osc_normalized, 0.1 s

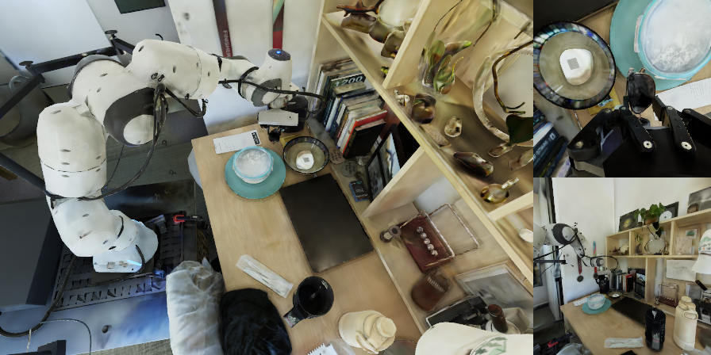R 571 335 157, -1 -1 -100, -97 23 1, 43. Camera 415 -328 954, 9 50 -86, 98 -18 0

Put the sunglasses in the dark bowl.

[0.056, -0.040, -0.032, 0.004, -0.004, 0.000, 0.94]
